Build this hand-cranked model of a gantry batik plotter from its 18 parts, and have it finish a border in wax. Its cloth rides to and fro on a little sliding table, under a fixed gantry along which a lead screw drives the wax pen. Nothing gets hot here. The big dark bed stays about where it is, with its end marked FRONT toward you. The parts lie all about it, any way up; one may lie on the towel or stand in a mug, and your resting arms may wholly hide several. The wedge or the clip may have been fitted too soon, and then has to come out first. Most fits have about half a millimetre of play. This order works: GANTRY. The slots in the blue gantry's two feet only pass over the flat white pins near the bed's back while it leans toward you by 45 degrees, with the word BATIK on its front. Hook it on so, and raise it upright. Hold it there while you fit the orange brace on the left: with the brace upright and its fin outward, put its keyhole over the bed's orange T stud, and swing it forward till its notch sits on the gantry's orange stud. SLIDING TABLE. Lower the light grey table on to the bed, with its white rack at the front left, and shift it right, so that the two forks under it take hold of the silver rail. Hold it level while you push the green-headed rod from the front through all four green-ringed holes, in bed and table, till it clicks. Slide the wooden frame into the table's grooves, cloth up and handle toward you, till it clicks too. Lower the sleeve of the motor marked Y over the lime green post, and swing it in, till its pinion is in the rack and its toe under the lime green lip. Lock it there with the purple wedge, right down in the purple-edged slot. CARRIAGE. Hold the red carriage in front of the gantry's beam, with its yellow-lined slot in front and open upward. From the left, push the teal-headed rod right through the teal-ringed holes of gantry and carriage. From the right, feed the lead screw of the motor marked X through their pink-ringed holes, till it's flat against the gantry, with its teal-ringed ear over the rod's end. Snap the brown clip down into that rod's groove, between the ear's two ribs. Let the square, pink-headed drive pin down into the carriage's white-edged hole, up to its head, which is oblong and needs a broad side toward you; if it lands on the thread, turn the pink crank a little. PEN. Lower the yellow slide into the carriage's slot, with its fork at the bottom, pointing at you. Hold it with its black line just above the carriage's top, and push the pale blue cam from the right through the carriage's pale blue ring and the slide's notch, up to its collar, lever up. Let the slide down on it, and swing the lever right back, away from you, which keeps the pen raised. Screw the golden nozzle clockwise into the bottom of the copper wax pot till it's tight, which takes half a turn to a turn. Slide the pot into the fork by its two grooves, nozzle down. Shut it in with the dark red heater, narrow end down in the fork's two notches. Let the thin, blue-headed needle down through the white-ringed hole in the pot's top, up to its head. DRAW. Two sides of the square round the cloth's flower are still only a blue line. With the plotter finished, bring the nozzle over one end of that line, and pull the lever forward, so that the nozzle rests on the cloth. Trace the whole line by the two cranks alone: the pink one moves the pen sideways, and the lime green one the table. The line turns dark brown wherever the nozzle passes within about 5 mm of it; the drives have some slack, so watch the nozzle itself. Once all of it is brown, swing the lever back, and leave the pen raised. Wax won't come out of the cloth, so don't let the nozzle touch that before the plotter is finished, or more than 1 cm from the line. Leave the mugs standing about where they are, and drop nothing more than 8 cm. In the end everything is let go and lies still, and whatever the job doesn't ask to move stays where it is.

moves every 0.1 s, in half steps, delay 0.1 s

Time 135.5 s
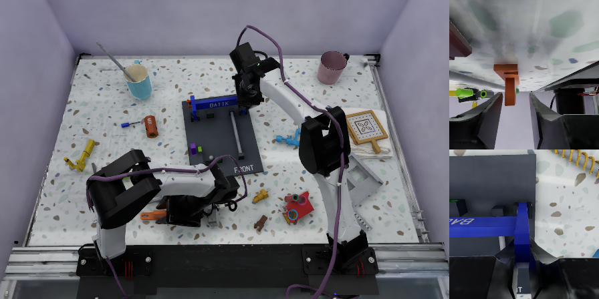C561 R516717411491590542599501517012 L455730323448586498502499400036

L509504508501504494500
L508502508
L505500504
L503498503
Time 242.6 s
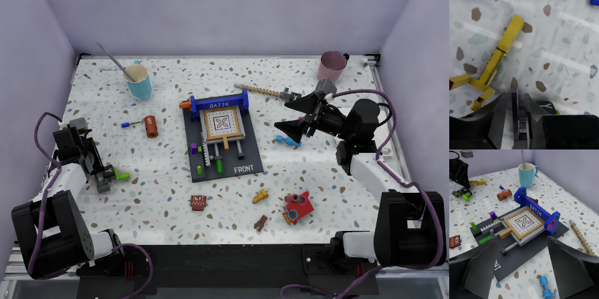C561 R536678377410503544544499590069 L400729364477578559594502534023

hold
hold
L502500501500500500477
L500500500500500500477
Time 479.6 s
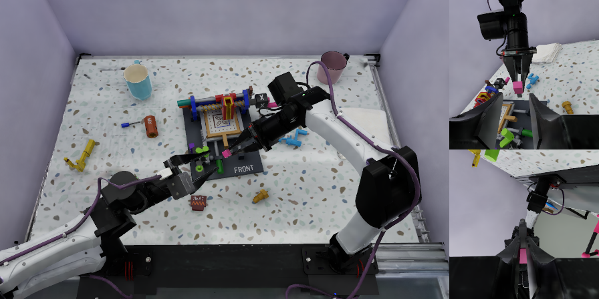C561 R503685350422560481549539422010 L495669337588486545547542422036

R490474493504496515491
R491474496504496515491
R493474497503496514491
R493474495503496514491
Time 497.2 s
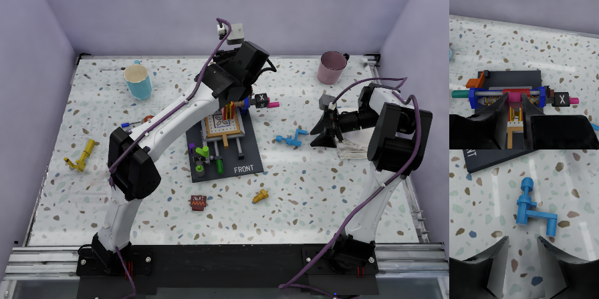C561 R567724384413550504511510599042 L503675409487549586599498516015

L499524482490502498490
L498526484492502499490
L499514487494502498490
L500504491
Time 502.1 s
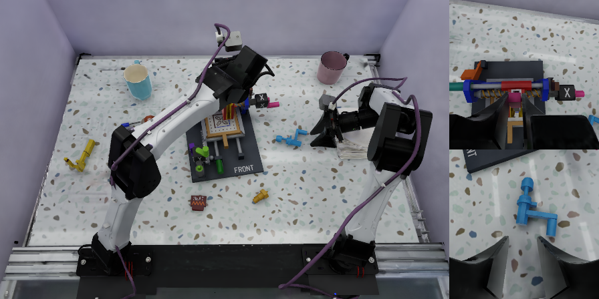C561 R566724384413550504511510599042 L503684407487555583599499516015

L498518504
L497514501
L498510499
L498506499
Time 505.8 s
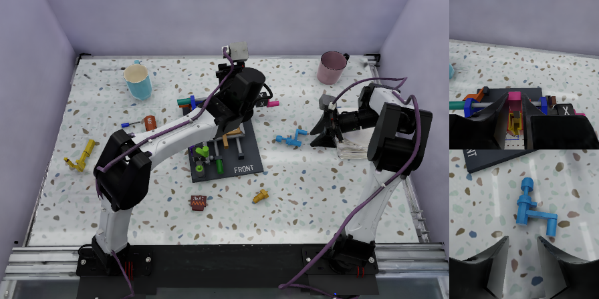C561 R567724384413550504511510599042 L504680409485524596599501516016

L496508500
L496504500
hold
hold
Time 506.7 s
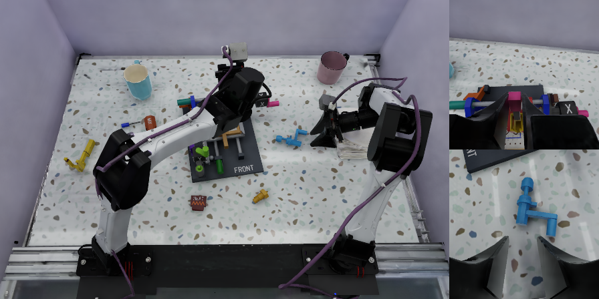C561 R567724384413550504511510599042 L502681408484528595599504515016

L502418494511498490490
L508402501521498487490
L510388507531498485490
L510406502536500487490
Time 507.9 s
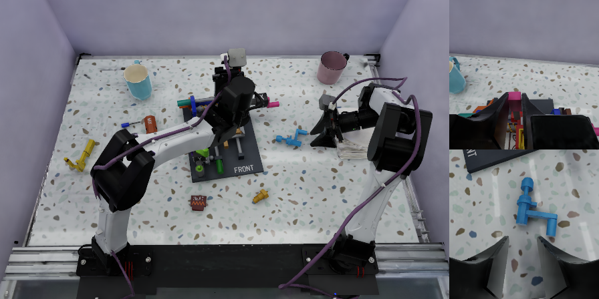C561 R567724384413550504511510599042 L499679410480508598598507519015

L523468486519504491490
L525474487517506492490
L525484487512506492490
L527490488510506491490
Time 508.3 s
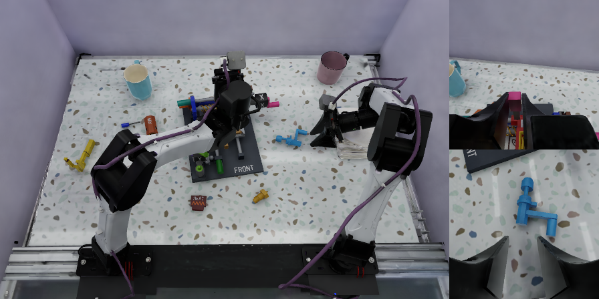C561 R567724384413550504511510599042 L498678410480504598598505520015

L527490488509506493490
L529488489509508493490
L529488489509508493490
L529484489509508493490
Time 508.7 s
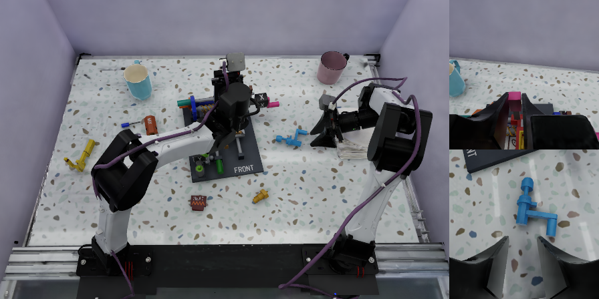C561 R567724384413550504511510599042 L498679410480504598598505520015

L529482489509508493490
L529482489508506492490
L526484490507506494490
L520488494504504495490
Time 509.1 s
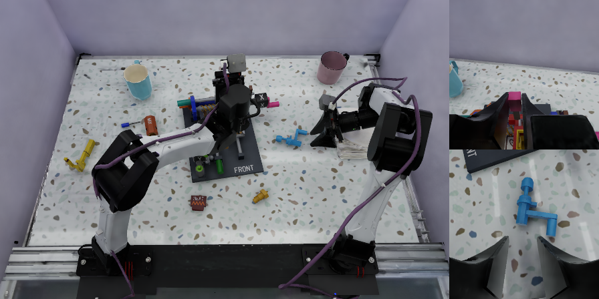C561 R567724384413550504511510599042 L501678408482502598598503518015

L510490498
L502492501
L499494502
L499494502
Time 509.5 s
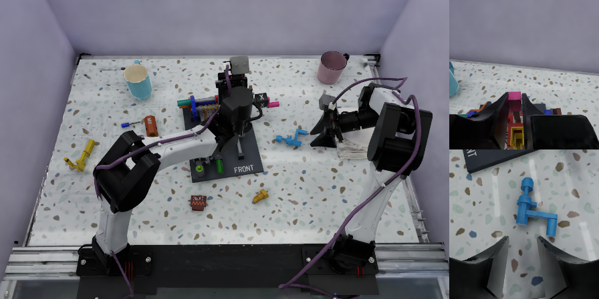C561 R567724384413550504511510599042 L502678408482502598598502517015

L499494502
L499496502
L499496502
L499494502
L499496502
L499496502
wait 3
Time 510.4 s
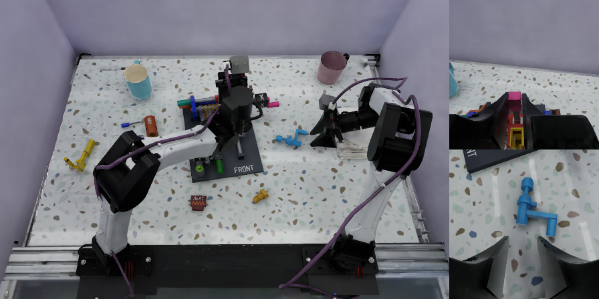C561 R567724384413550504511510599042 L502677408482501598598501518015

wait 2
L498514504502502501490
L496524509503502499490
L496524509
L495536507
L494542504
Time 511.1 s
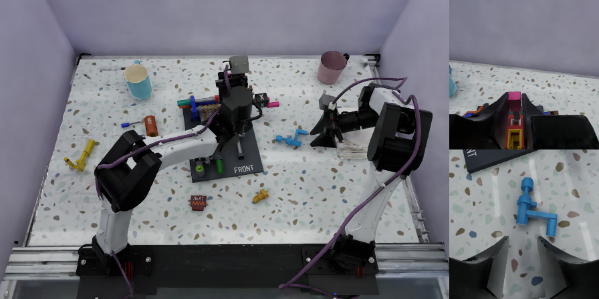C561 R567724384413550504511510599042 L502678409483500598598499517015

L493544501
L495538502
L493536501
L493534501498502504490
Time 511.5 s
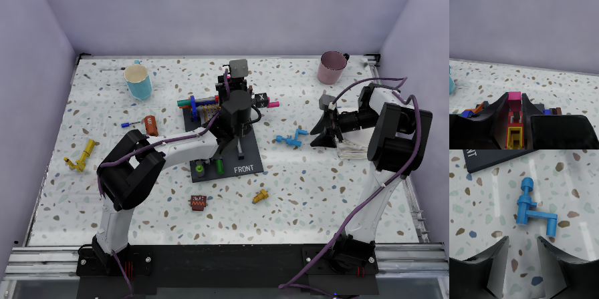C561 R567724384413550504511510599042 L502681409483500599599499517015

L493532501
L496532498498502506490
L498532495495500507490
L498534495495500507490
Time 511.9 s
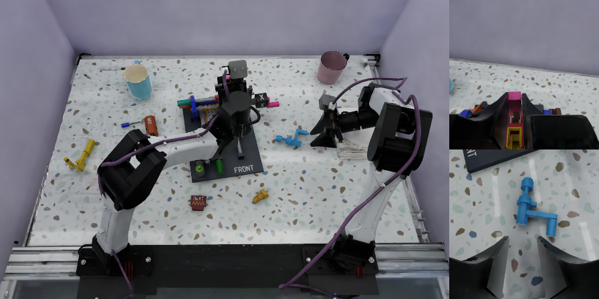C561 R567724384413550504511510599042 L502681409483499599598498517015

L498532495495500507490
L495532496495500507490
L495534496495500507490
L495532496495500507490
L495534496495500507490
L495532496495500507490
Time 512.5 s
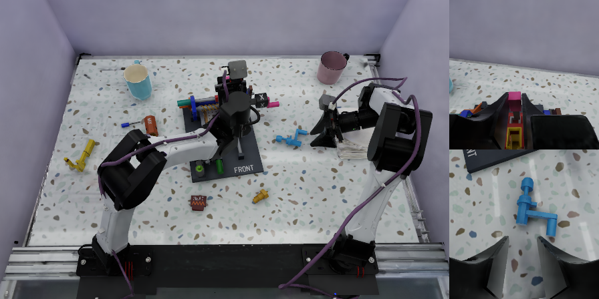C561 R567724384413550504511510599042 L502681409483499598598497517015

L497532497494500508490
L497532497493500510490
L498530499492500509490
L498532499491500511490
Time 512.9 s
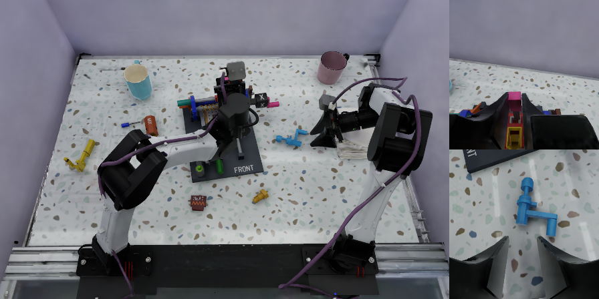C561 R567724384413550504511510599042 L502681409483498598598495517015

L498530499491500511490
L499528497492500509490
L499528497492500509490
L498528499492500509490
L498528499492500509490
L498528499492500509490
L498528499492500509490
L498528499492500509490
L498528499492500509490
L499528497492500509490
L501528498492500509490
L501498498494500508490
L501468498497498507490
L503458499497498507490
L502448501498500506490
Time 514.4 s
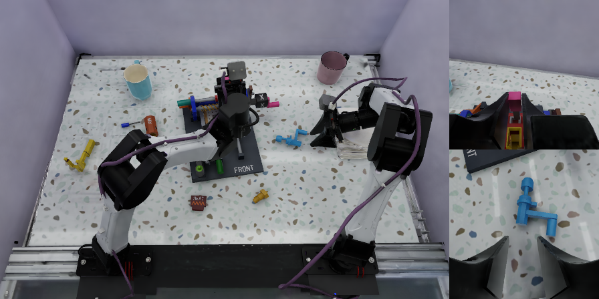C561 R567724384413550504511510599042 L502681409483499599599499517015

L499436497502500501490
L496422494506500496490
L491434492509498493490
L487444490510498491490
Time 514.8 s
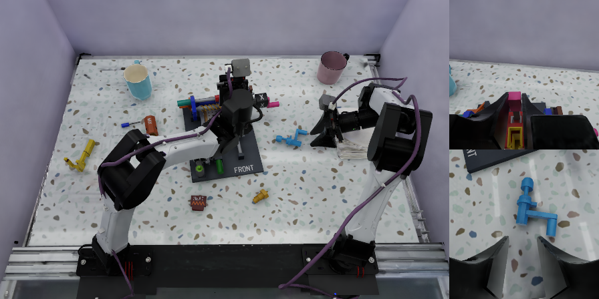C561 R567724384413550504511510599042 L502683409483504599598507516015

L489434491516498483490
L492436494517498481490
L493432497517498481490
L494438498516498483490
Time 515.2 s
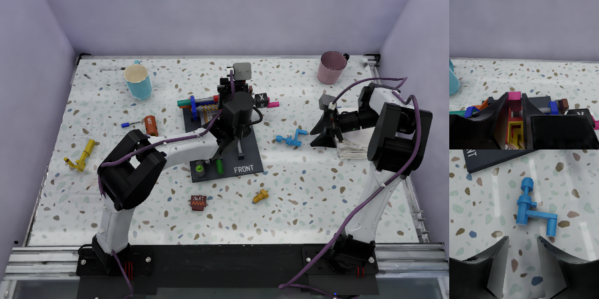C561 R567724384413550504511510599042 L502685409484504599598509516015

L496442500514498482490
L497448501513498484490
L497454501513498486490
L499456502513498486490
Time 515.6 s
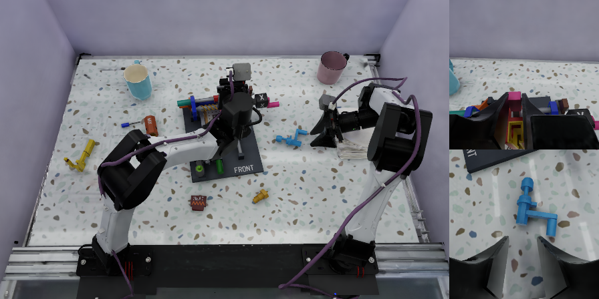C561 R567724384413550504511510599042 L502685408484504599598509516015

L499456502513498486490
L499456502513498486490
L499454502513498486490
L499454502513498486490
L499454502513498486490
L499454502513498486490
L499454502513498486490
L499456502513498486490
L499456502511500485490
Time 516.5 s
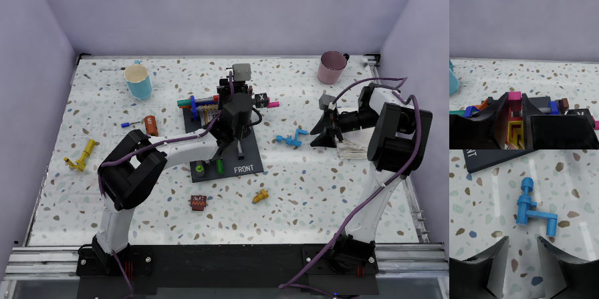C561 R567724384413550504511510599042 L502685408484504599598508516015

L499458502510500487490
L500464500509500489490
L503466499508502491490
L503470499506502492490
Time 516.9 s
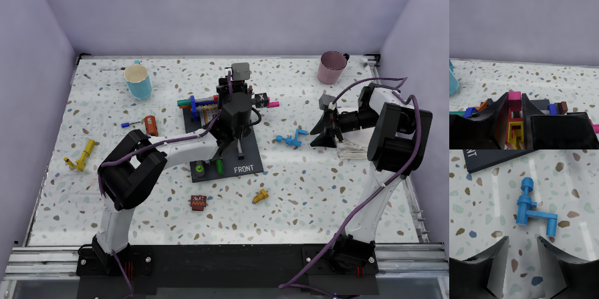C561 R567724384413550504511510599042 L502683409483501599598505517015

L500474500504502495490
L500482500
L502488501
hold
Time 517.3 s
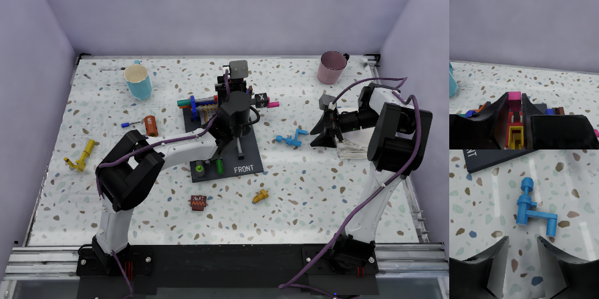C561 R567724384413550504511510599042 L501680408483499599599502517015

L504502502
L504504502
L504504502
L504504502
L502504501
L502504501
L500506500
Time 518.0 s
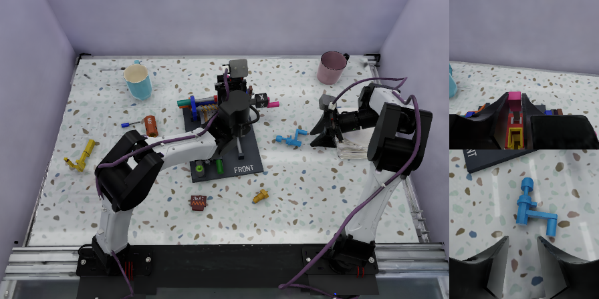C561 R567724384413550504511510599042 L502680409483499599599501517015

L500506500
L500506500
L500504500
hold
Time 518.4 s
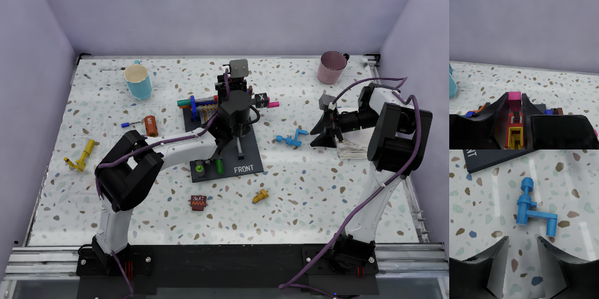C561 R567724384413550504511510599042 L502680409484500599599502516015

L495466502502500494490
L490428502507498490490
L490444502504500491490
L491468500504500491490
L489504500500498496490
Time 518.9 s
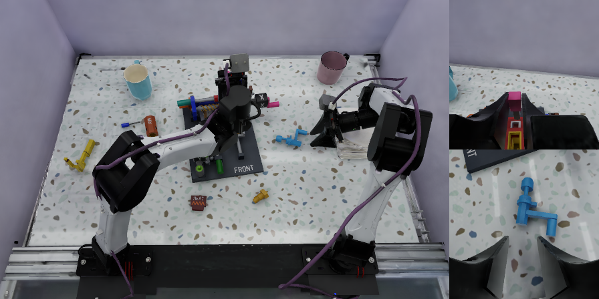C561 R567724384413550504511510599042 L502673409484498599599499516015

L493532501
L495540502
L495542502
L495546502497498501490
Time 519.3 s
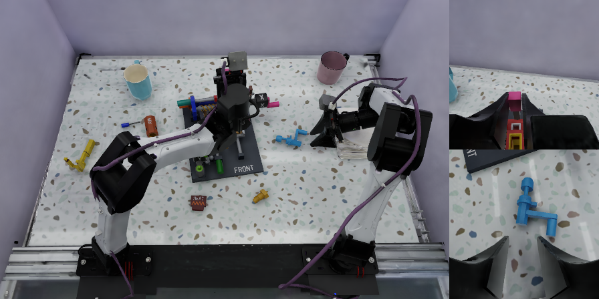C561 R567724384413550504511510599042 L502673409484498599599499516015

L495550502
L495554502495498502490
L497552503
L499548502496500505490
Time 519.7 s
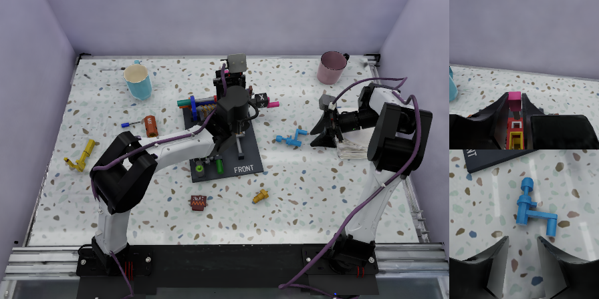C561 R567724384413550504511510599042 L501675408484498599599499516015

L500546500496500505490
L500546500496500505490
L500542500496500505490
L502540501496500505490
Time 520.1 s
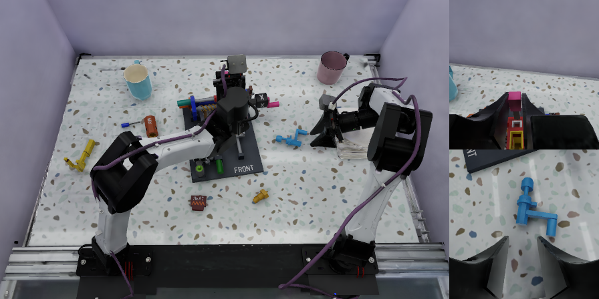C561 R567724384413550504511510599042 L501675408484498599599499516015

L502542501496500505490
L502538501496500505490
L500524500
L500504500
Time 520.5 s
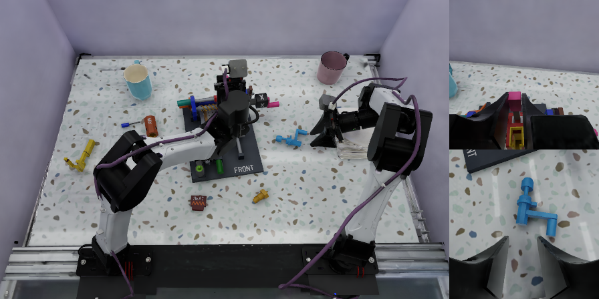C561 R567724384413550504511510599042 L501681408484500599599503516015

L500492500
L500490500
L500492500
L500494500
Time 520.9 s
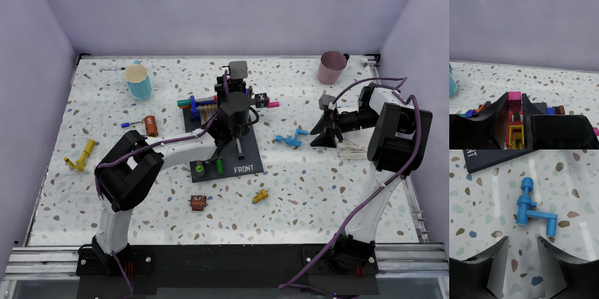C561 R567724384413550504511510599042 L501681408484500599599502516015

L500494500
L500494500
L500494500
L500494500
L500494500
L497498501502500496490
L497504503
L497510503500498496490
L494516504
L494522504
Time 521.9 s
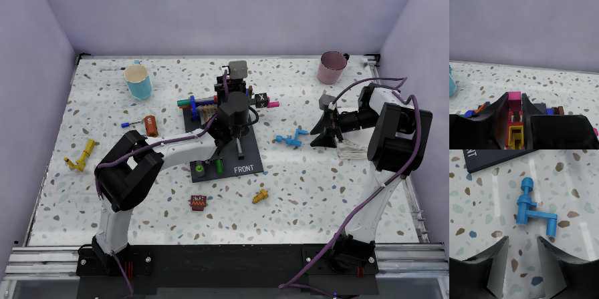C561 R567724384413550504511510599042 L502681408484500599599501516015

L494526504
L494532504
L494540504
L494540504
